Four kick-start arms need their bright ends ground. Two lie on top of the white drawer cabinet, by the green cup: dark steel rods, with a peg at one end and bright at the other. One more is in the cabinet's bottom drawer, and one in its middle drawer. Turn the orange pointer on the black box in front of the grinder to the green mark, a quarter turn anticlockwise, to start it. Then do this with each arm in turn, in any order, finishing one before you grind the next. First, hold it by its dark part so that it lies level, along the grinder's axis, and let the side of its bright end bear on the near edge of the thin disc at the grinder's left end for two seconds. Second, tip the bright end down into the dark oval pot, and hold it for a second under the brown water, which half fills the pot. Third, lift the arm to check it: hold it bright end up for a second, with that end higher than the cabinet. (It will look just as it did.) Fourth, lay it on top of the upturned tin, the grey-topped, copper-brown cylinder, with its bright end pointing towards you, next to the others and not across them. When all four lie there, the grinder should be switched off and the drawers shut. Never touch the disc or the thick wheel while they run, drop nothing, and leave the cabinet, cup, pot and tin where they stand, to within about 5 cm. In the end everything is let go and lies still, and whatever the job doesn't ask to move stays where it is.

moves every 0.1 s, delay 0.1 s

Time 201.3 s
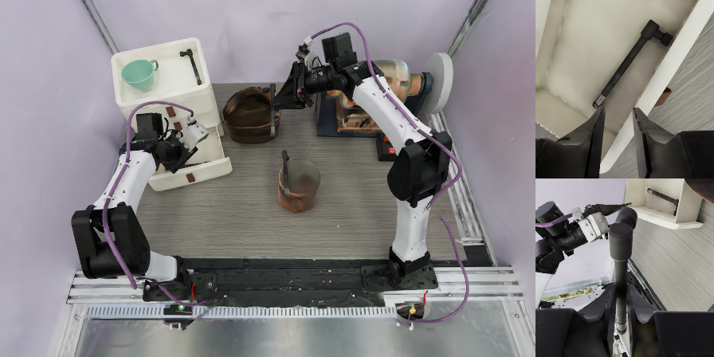C561 R499655393409540514541591511011 L426700381525582552558531425024

R515492458460502504490 L503510495489530506500
R515493458459502503490 L502510494489530506500
R515494458459502503490 L503510494489530506500
R515494458458502503490 L503510494489528505500
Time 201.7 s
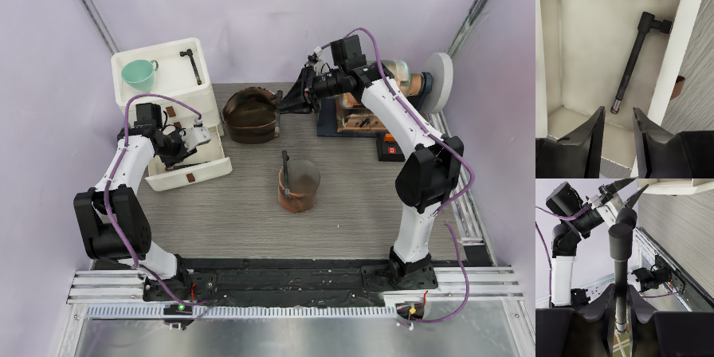C561 R502652386409540510538591485011 L424700384528587541533531411024

R515494458458502503490 L503510495489526504500
R515493459457502504490 L504509493490519502500
R515493460457502504490 L505508489491512499500
R514493460456502504490 L505508486492506497500
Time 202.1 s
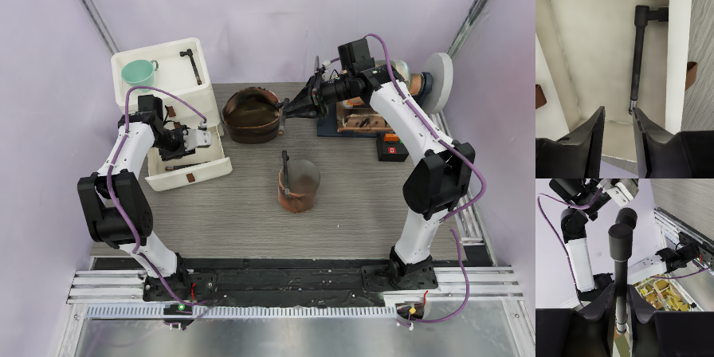C561 R506649380408540505535585460011 L424701386529591531512529405024

R514493461456502504490 L505507486493503496500
R513493462455502504490 L505506489494502496500
R514494463455502504490 L505506489494501496500
R514494464454501504490 L505506491494501496500
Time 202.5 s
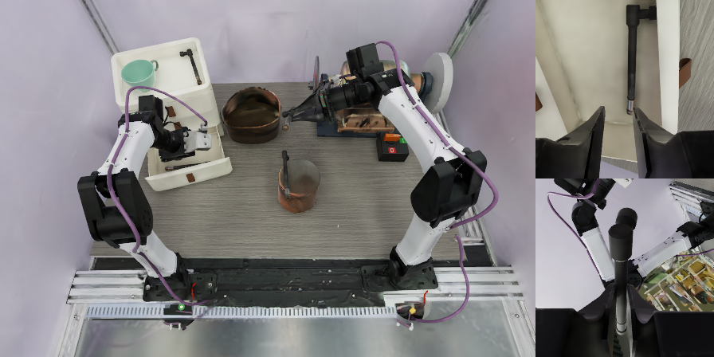C561 R509646374408539501530573438011 L424701384530591528510527404024

R513495464454501504490 L503505493496500497500
R513495464454501504490 L502503496498500498500
R512495465454501505490 L501500498
R510496470461500505490
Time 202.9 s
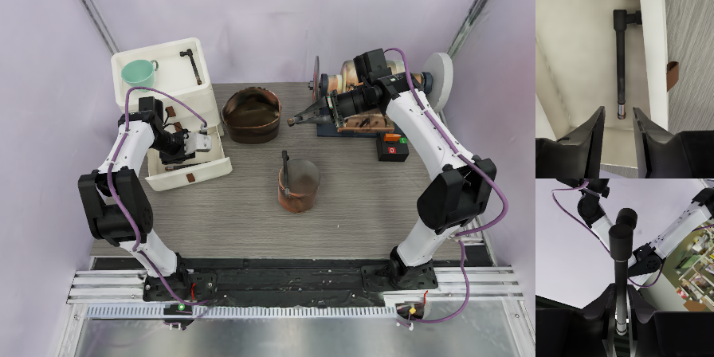C561 R513644368407537496525554420011 L425703383532591525510523403024

R509496472462500505490
R508498475464500505490
R508499475463499504490
R507500478467499504490
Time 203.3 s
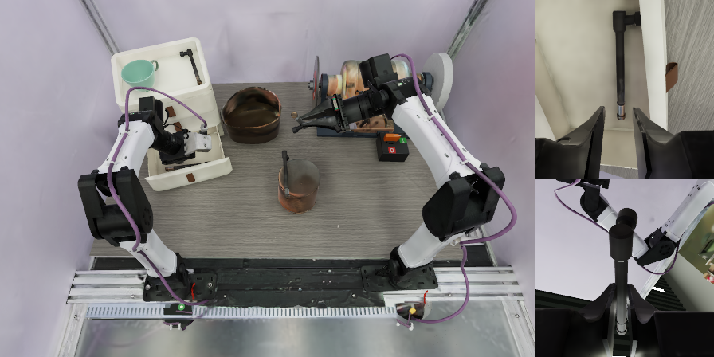C561 R515642365407535494521540411011 L425703383532591525510523403024

R507500478469498505490
R507500478469499505490
R508499476469499505490
R508499477470498505490
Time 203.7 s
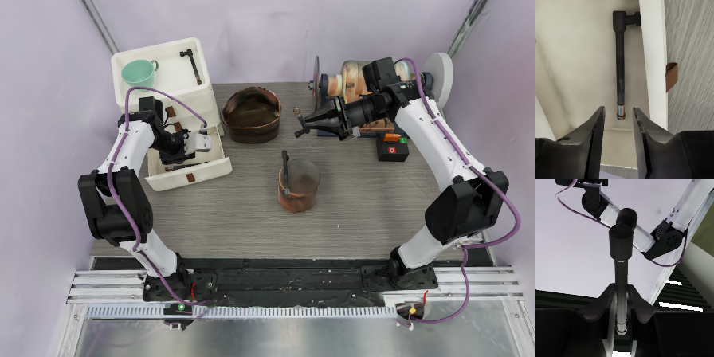C561 R516641363406534493518529406011 L425703383532591525510523403024

R506499480473497505490
R504502483476497505490
R503503485478497505490
R503503485479497505490
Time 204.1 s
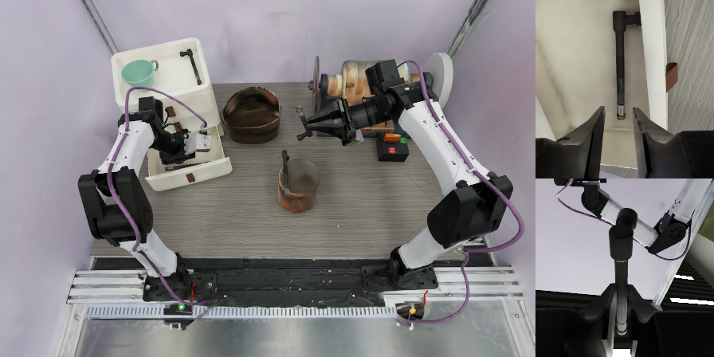C561 R517640362406533492517523404011 L425703383532591525510523403024

R503503485481496505490
R502501487483496505490
R502498489486497504490
R501497492490497504490
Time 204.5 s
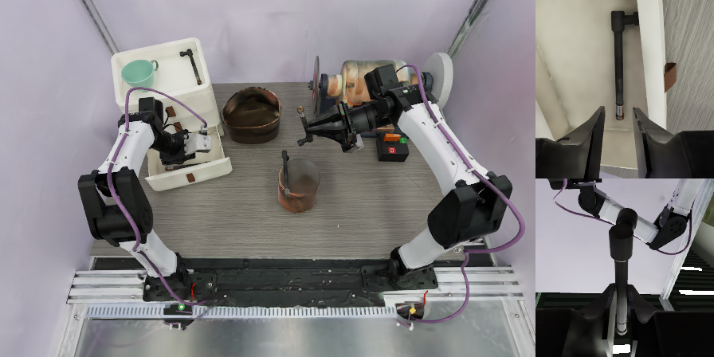C561 R517641359406530487518514403011 L425703382532591525510523403024

R501498495493498503490
R501499497496499502490
hold
hold
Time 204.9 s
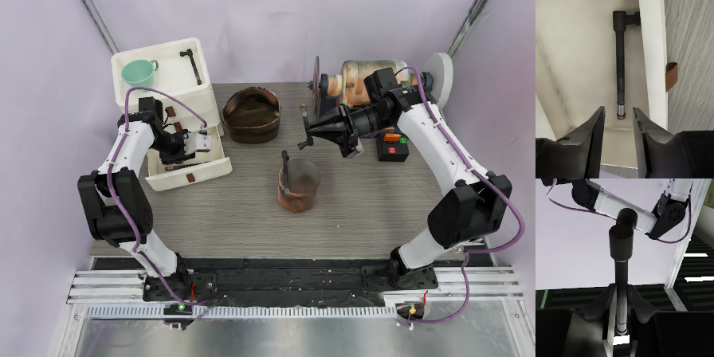C561 R518641358405526483519508402011 L425702383532591525510523403024

hold
hold
hold
hold
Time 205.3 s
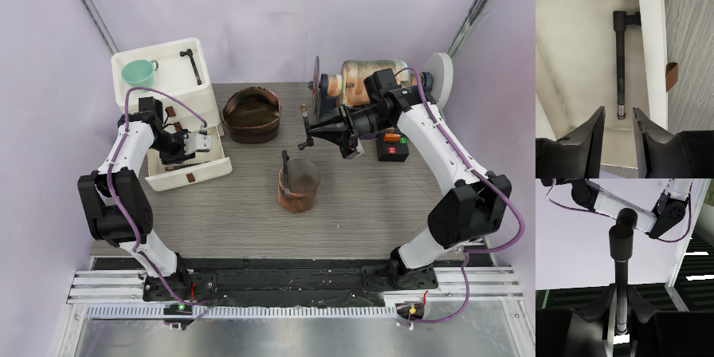C561 R518641358405526483519508402011 L425702383532591525510523403024

hold
hold
hold
hold
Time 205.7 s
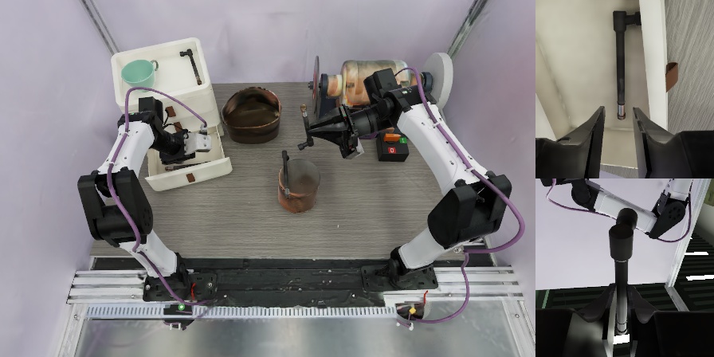C561 R518641358405526483519508402011 L425703383532591525510523403024

hold
hold
hold
hold
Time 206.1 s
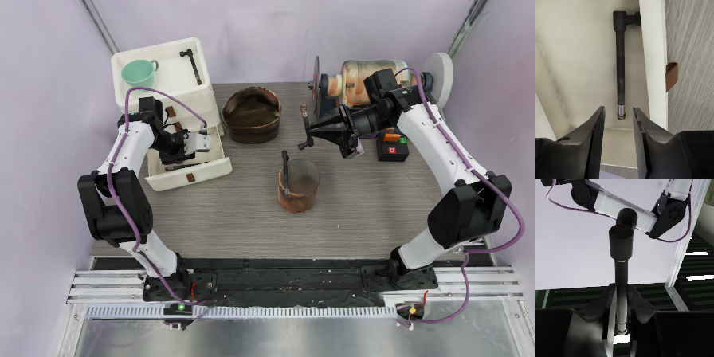C561 R518641358405526483519508402011 L425703383532591525510523403024

hold
hold
hold
hold
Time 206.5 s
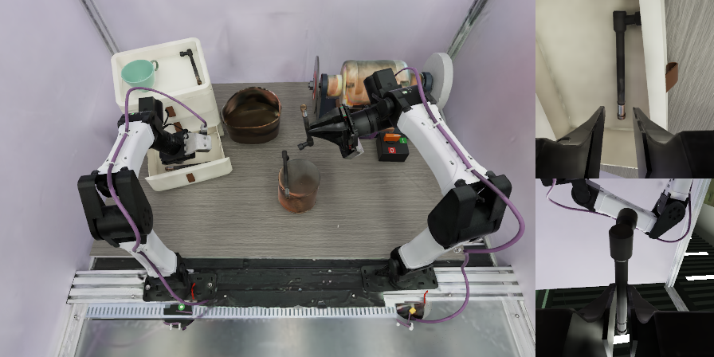C561 R518641358405526484519508402011 L425703383532591525510523403024

L495510504499500499500
L491519508
L487528511497500499500
L485536512495500498500
